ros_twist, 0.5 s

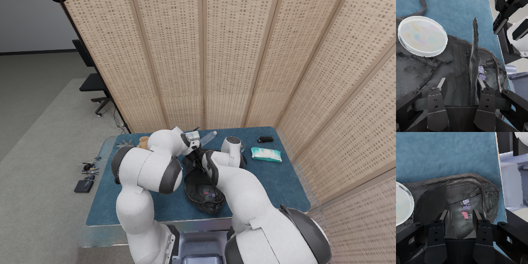R 280 -110 170, -18 13 -98, -96 21 20, 36. L 373 -1 137, -38 -54 -75, -91 5 42, 44. Camera -114 -11 1091, 64 3 -77, 1 -100 -3

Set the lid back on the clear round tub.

right_twist: {linear: {x: 0.070, y: -0.089, z: -0.009}, angular: {x: 0.22, y: 0.27, z: -0.59}}
right_gripper: {position: 0.036}
left_twist: {linear: {x: 0.000, y: 0.000, z: 0.000}, angular: {x: 0.00, y: 0.00, z: 0.00}}
left_gripper: {position: 0.044}
